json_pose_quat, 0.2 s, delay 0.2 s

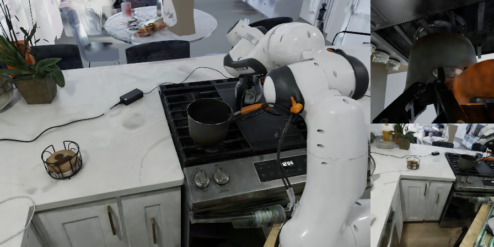R 303 -586 166, -61 -37 -70, 48 -88 3, 27. Camera 75 481 767, 44 -65 -62, -82 -57 1
{"arm": {"position": [0.303, -0.586, 0.166], "rotation": [0.112, 0.894, 0.223, -0.371], "gripper": 0.027}}

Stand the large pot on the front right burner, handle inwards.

{"arm": {"position": [0.291, -0.581, 0.152], "rotation": [0.100, 0.887, 0.232, -0.387], "gripper": 0.000}}
